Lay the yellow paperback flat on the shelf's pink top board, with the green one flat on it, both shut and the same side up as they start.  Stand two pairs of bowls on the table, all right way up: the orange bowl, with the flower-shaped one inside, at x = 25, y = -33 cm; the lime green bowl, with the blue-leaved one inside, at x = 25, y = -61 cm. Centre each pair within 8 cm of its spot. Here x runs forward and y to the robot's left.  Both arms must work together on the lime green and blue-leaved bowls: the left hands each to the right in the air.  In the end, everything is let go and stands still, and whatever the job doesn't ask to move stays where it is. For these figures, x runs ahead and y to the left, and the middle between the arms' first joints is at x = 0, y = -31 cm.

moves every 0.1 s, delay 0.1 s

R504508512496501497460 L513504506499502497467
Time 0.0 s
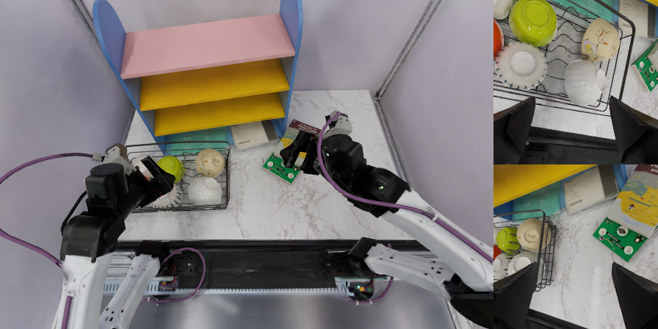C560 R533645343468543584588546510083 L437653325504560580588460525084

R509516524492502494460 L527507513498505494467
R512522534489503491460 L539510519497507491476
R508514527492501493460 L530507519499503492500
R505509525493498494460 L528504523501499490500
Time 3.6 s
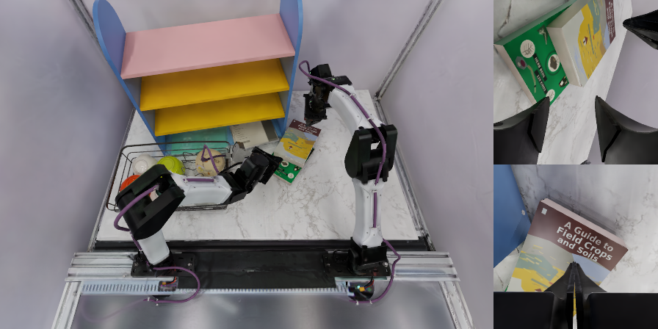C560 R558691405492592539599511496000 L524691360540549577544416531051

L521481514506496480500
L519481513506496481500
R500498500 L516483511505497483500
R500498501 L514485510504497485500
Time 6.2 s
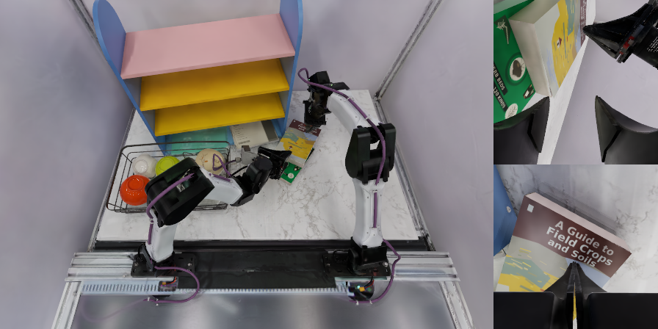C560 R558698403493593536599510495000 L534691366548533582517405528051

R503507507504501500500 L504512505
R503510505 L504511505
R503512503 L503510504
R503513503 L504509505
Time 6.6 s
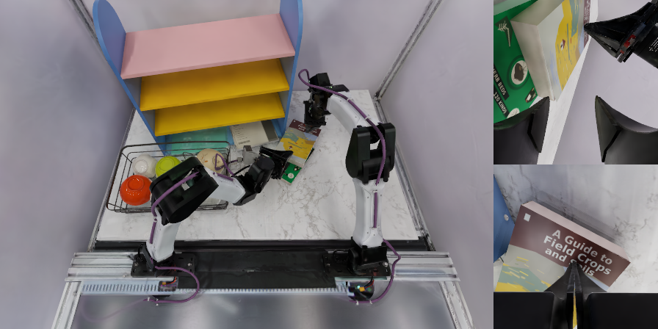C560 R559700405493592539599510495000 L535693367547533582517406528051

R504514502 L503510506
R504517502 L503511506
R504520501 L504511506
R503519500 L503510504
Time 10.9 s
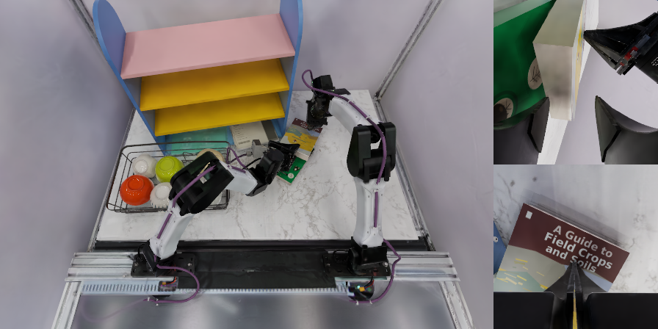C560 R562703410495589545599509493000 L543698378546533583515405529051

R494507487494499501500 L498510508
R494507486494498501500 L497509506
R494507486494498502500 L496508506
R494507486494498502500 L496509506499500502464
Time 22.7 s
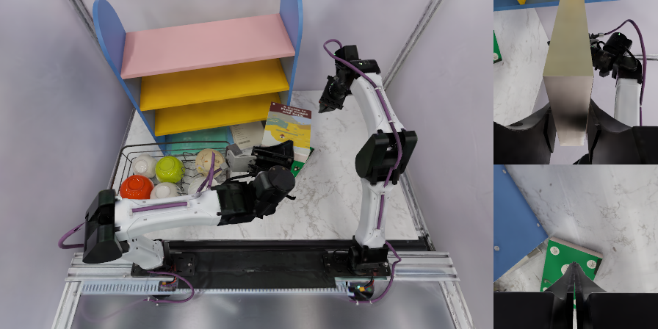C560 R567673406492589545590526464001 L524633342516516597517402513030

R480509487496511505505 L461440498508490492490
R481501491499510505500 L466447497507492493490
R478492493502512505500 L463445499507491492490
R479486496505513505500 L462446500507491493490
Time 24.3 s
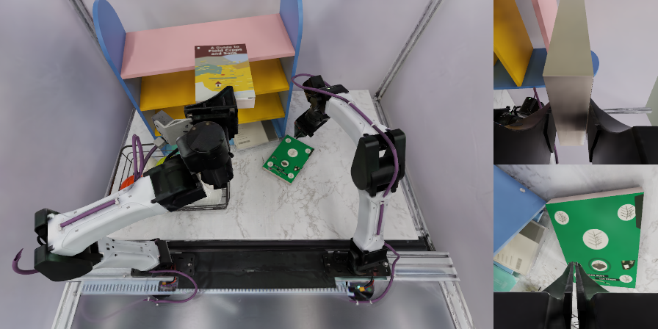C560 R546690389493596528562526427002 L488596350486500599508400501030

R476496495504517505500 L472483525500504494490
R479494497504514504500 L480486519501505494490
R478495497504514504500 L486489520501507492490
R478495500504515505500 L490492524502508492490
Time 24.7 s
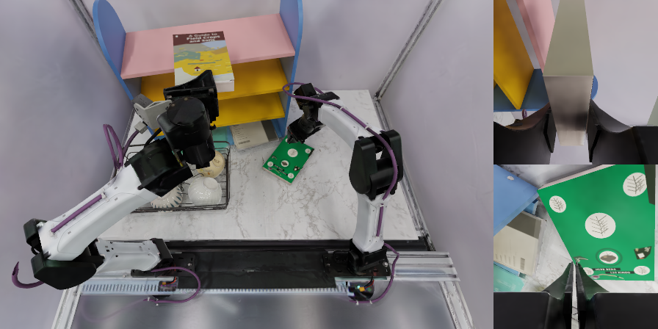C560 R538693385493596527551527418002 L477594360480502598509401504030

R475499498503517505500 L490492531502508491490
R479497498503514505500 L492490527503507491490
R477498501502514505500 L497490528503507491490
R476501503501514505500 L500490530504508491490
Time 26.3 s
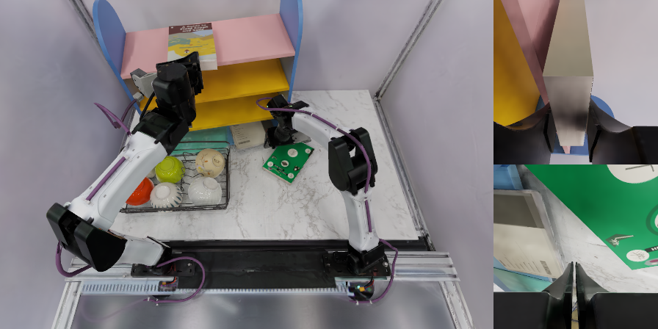C560 R518702386488597521516523404002 L466605391482506598504400507030

R496499499 L506503503505504496490
L506505503504504496490
R501503499 L506505502503504497490
R501502500 L505505502503504497490
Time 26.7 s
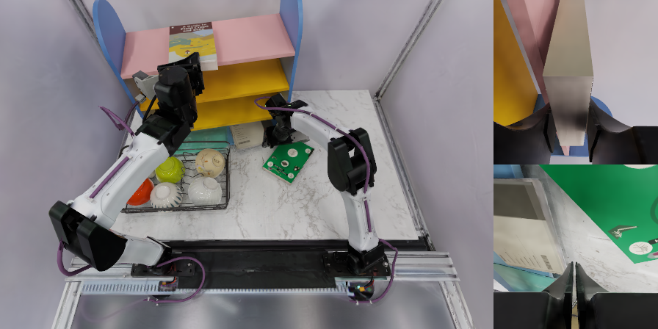C560 R516701386487597521516523404002 L466606392483504598503400505030

L505504501502504498490
L506503501502504498490
L506503501502504498490
L506503501502504498490
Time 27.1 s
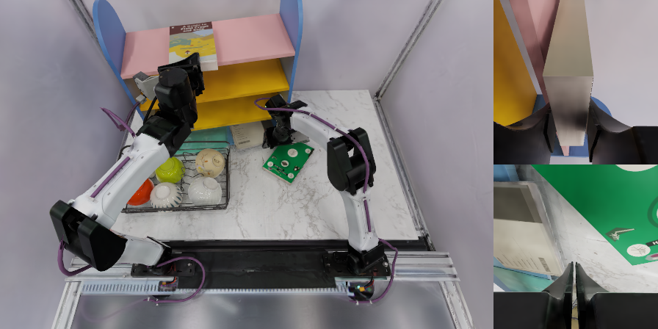C560 R517702385488597520516522404002 L466607392483503598502400504030

L506503500502504498490
L506502500501504498490
L505501499500503499490
L505500499
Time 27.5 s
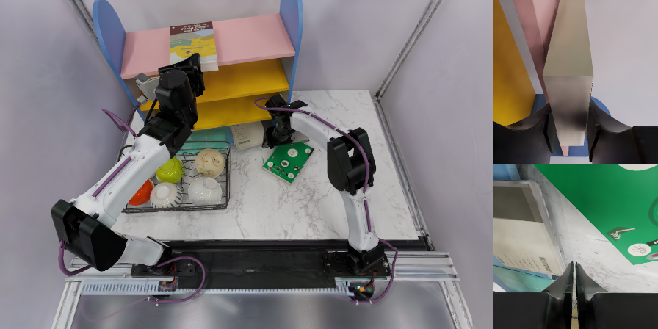C560 R517702386487597520516522404002 L466608393484502599501400502030

L504500499
L503500499
hold
hold
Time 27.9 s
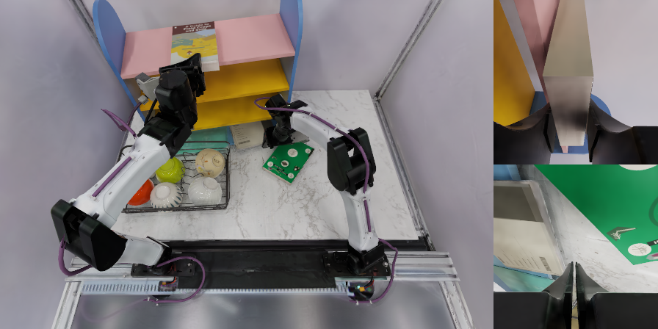C560 R516702386487597520516522404002 L466608393485502599501400502030

hold
R502509499 L500500499500500500537
R503518498 L500500500500500500537
R505526497 L499500500500500500532
R506533496 L497500500
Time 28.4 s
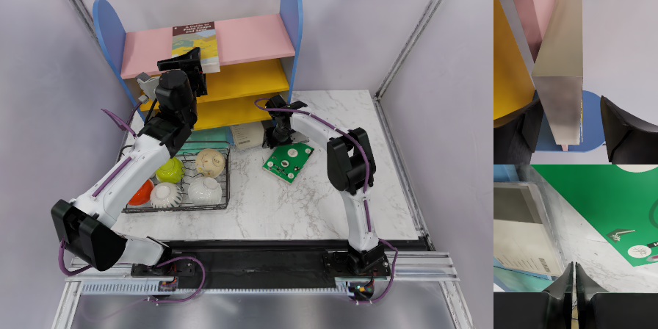C560 R517704385488597520516521404002 L467608393487502599501400502066

R513524492 L497500500
R519516487 L497500499
R526508482 L498500499
R530495481504499500500 L497500500
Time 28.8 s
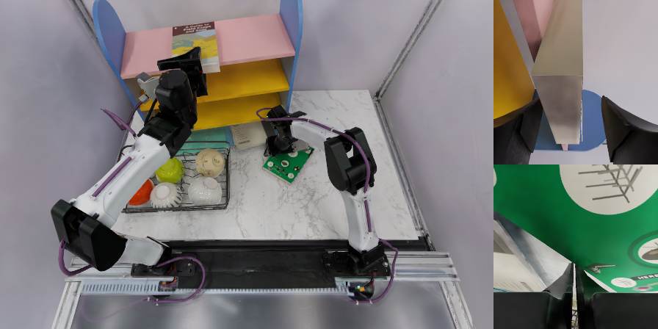C560 R519711382486597520516522404002 L467608393487502599501400502066

R535496476502499498500 L498500500
R536498475502499497500 L498500500
R535500476501499497500
R536502477501499496500
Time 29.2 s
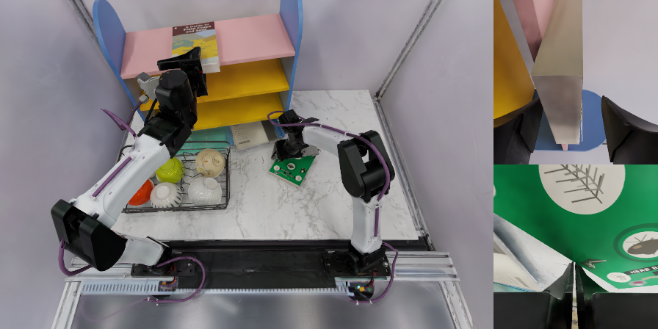C560 R527710376486597522515524404002 L467608393487502599501400502066

R537503478500498496500
R538504479500498495500
R539506478499498494500
R540507478499498494500
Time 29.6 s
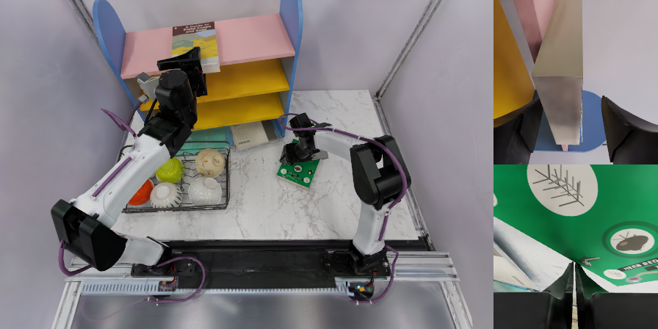C560 R534708372485596523514525404002 L467608393487502599501400502066

R532507482499498494500
R524507488499498494500
R506507503499498495500
R494507515499498496500
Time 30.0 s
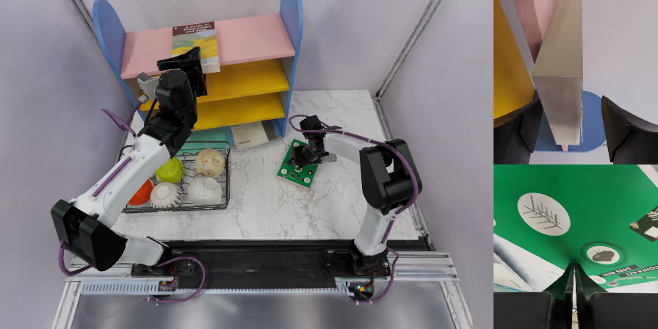C560 R541708369486596523515525404001 L467608393486502599501400502066

R493506516499499496500
R500507526500500496500
R507507528499500495500
R510507535500500495500
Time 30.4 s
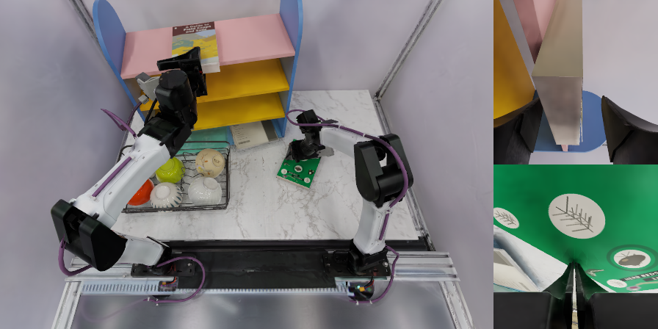C560 R539708376487596523515525404001 L467608393486502599501400502066

R519508536500498494500 L500503491
R529508531499498493500 L501507482
R538506516498496492500 L501506474
R543506502497495492500 L503501469
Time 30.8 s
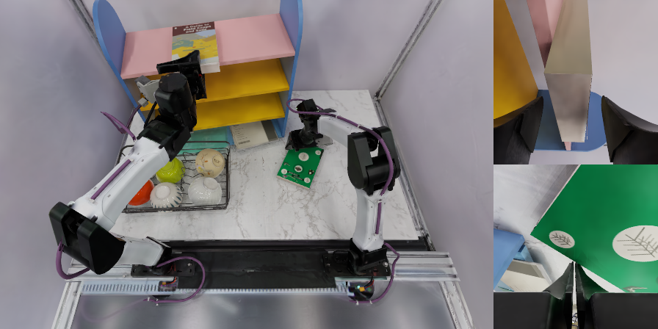C560 R542708391488596525516527405001 L467610389486503599501400504066

R546508490495493491500 L503496472
R547508486495493491500 L502499476
R549508483494493490500 L501503487
R552508480494493489500 L502507495
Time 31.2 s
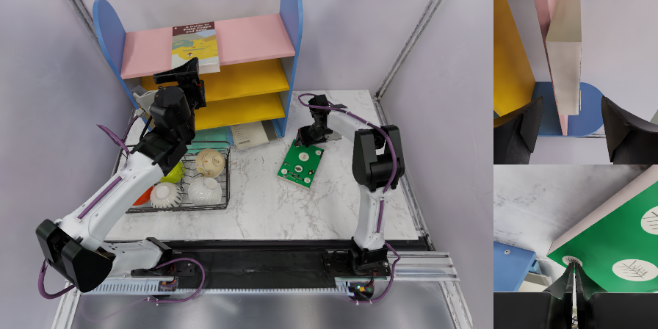C560 R552708391488596524520526406001 L467607381487500599500400500066

R552508476494492488500 L502505500498499501460
R551508473493491488500 L503501501498500502460
R550508470492490489500 L504498501498500502460
R549508469492490489500 L504494501498501502485
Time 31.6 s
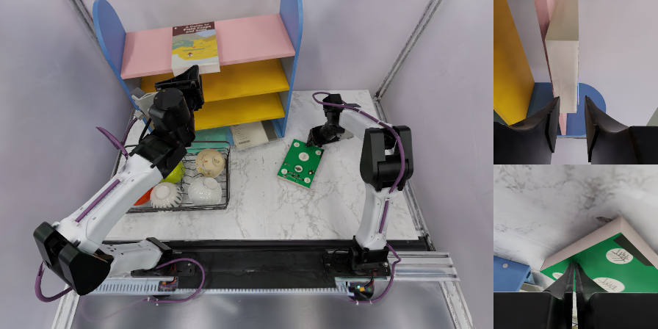C560 R563708390491597522526524406001 L466607380485500599499400500026

R547508467492490490500 L503494508498501502490
R545508465491490490500 L503497515497501502500
R541508464491490491500 L502504523497501502500
R538508463491490491500 L503510528495501503500
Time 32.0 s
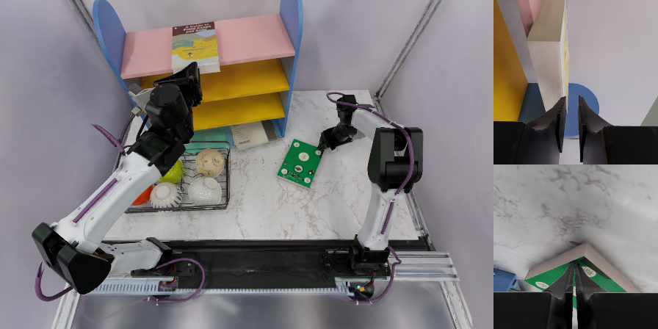C560 R575708385493598519534520408001 L466602382485498599498400498014

R536508461491490491500 L503512529495502503500
R535507460491491491500 L504507527497502502500
R532504464493491493500 L502506527497502502500
R529497470496491494500 L501507528497502501500
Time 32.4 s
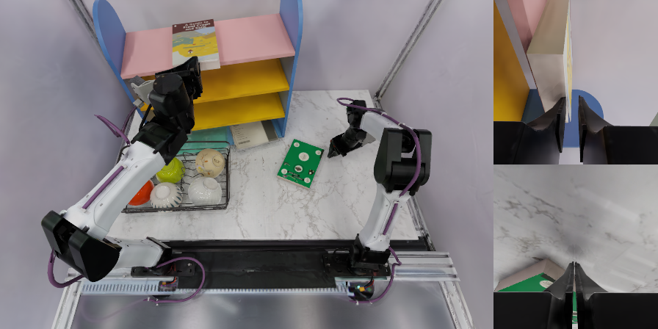C560 R584712376497599510540510409001 L465604389484500599500400500014

R521493480499492495500 L502506522498502501500
R513493485499494496500 L503507516498502501500
R503485496500496497500 L505507503
R497479501499497497500 L506507496
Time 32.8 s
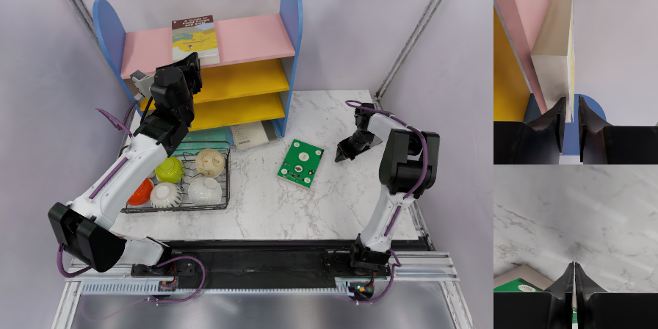C560 R588711373498600509544509411001 L465605392484501599500400501014

R495473507500498498500 L506508492
R495474509501498498500 L505508491
R501483500498498498540 L505504489
R508492492496498498540 L504501489
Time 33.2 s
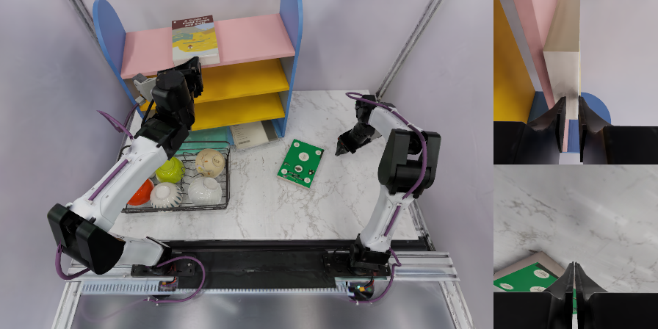C560 R587704377499599512546511412006 L465607391485502599501400503014

R512496490495498498540 L503502489
R513497492496498498520 L504502491
R514498493496498498516 L504502492
R514499494497498498507 L504503493
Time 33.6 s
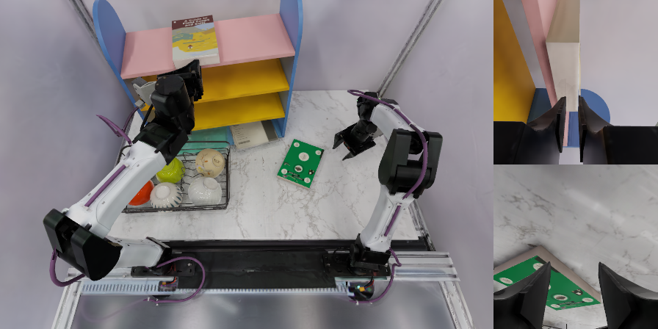C560 R589702376499600509547509412058 L466607388486502599501400502014

R514500493496498498500 L503503493
R513500493496497498500 L503503493
R510501494497498498500 L503501495
R507502495498498498500 L503501497
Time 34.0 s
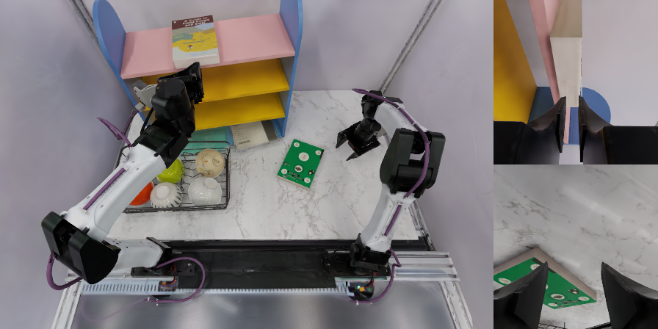C560 R592701376499600508547508412059 L466608386486502599501400502014

R505503495498498498500 L503501499
R504503495498498498500 L503501499
R504503495498498498500 L503502499
R504503495 L503502499
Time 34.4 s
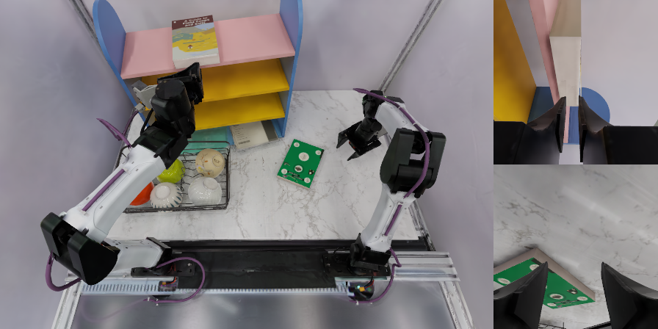C560 R592701376499600508548508413059 L466607386485502599500400502014

R504503495 L503502499
R503503496 L502501500
R503502497
R502502497
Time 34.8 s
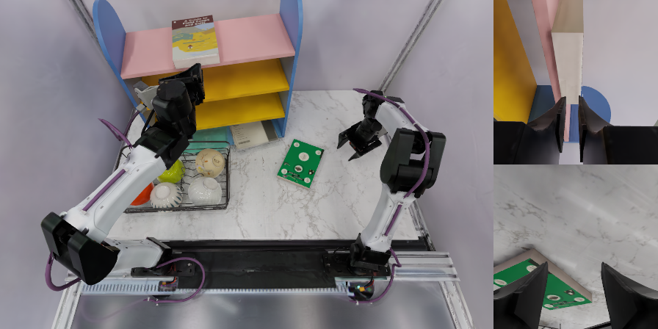C560 R592701375500600507549506413059 L467608386486502599501400502014

R501502498
R500502499
R499502499
hold
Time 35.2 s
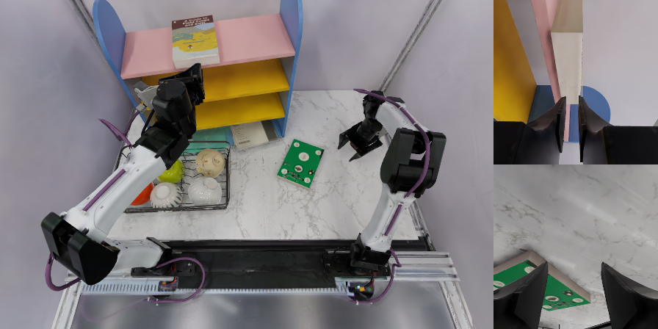C560 R593701375500600506549505413059 L467608386486502599500400502014

hold
hold
R484501502502499499460
R470501505503498498460
R458500508506497496460
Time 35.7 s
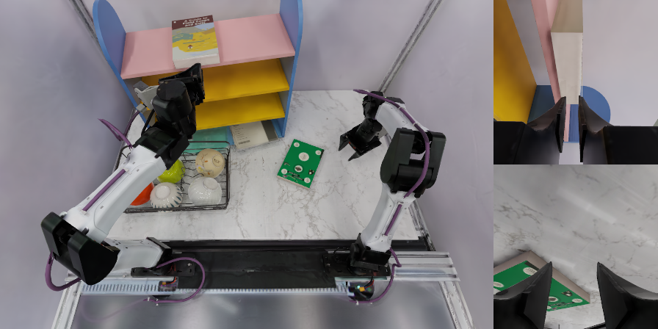C560 R592703374501600504550503413021 L467608386486502599500400502014

R462495513508497496485
R462492517510499496489
R465488520512500495500
R460488521513500495500
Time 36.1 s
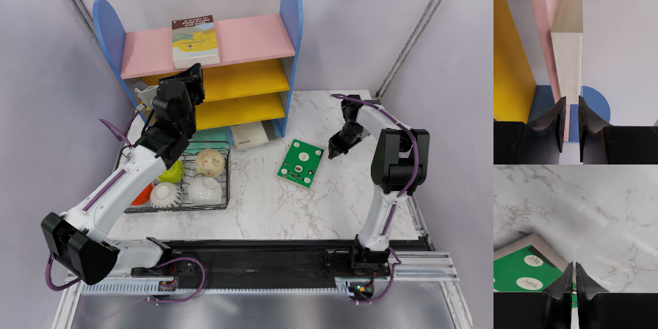C560 R580705374503600505556502417003 L467608386486502599500400502014

R466487518512500496500
R463487518513500496500
R464487518513500496500
R459487519514500495500
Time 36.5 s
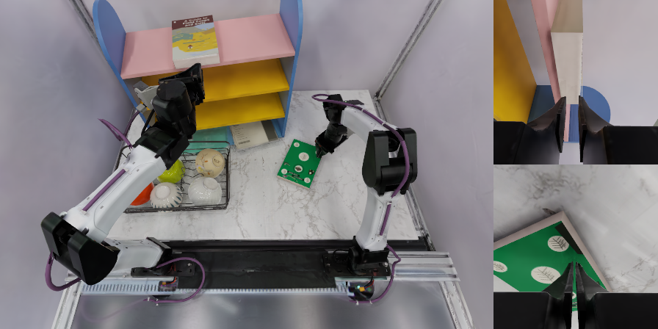C560 R568705377507599510559504420002 L467608386486502599500400502014

R464487518512500496500
R462487519512500497500
R463487522513501497500
R457488526514500496500
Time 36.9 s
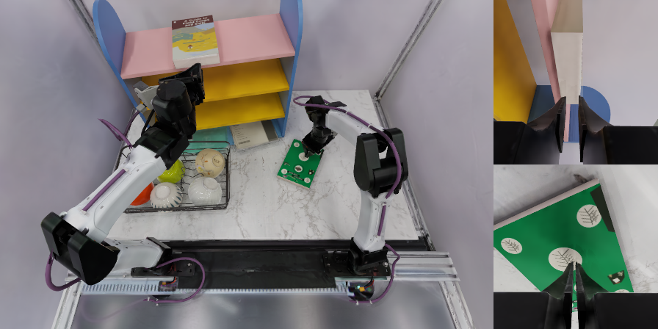C560 R557704378512598517563505423002 L467608386486502599500400502014

R463491523512500497500
R460493522511499497500
R461493522511500497500
R455492524513499496500
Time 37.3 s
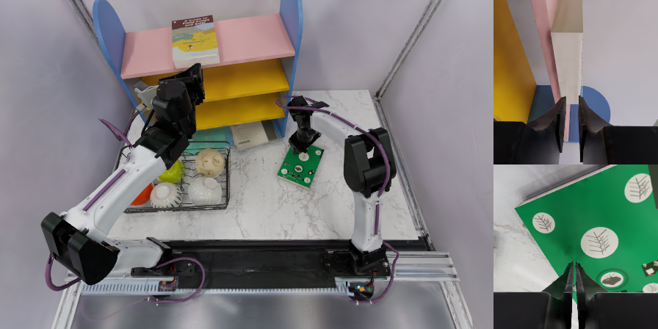C560 R546705381515596523567507426002 L467608386486502599500400502014

R462491519511500497500
R469501514509500498500
R478509513509501498500
R488518512508502499500
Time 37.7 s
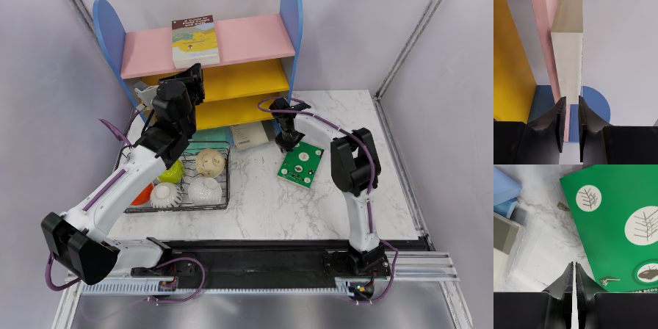C560 R535706383517594529570509429002 L467608386486502599500400502014

R495524512508503500500
R504518506506503501500
R512511503505504501500
R518502504504505502500
